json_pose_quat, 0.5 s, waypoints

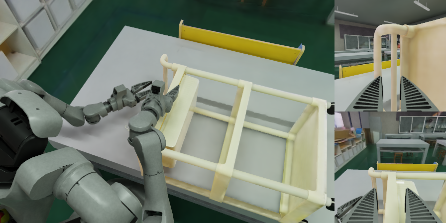R 522 33 399, 85 34 -40, 37 -93 1, 63. L 596 211 190, 95 -30 -4, -30 -95 -1, 41. Camera -20 -412 1243, 43 36 -83, 64 -77 0
{"right": {"position": [0.522, 0.033, 0.399], "rotation": [0.099, -0.821, -0.162, -0.539], "gripper": 0.063}, "left": {"position": [0.596, 0.211, 0.190], "rotation": [0.103, 0.712, -0.111, 0.686], "gripper": 0.041}}

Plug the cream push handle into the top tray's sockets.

{"right": {"position": [0.523, 0.032, 0.399], "rotation": [0.100, -0.821, -0.162, -0.539], "gripper": 0.064}, "left": {"position": [0.586, 0.219, 0.194], "rotation": [0.102, 0.712, -0.109, 0.686], "gripper": 0.042}}
